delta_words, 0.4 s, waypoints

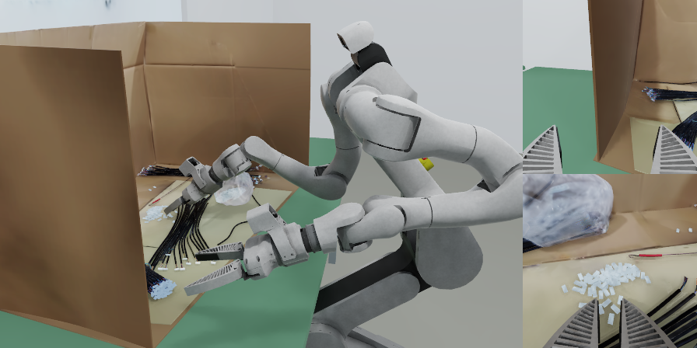R -312 688 1532, -69 64 33, 43 0 90, 27. L -137 542 885, -94 34 4, 4 -1 100, 119. Base. Camera 718, 0 34 94, 100 0 0

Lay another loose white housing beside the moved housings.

R right 1 down 2 tipaway 0 open 1 L right 0 B500500500
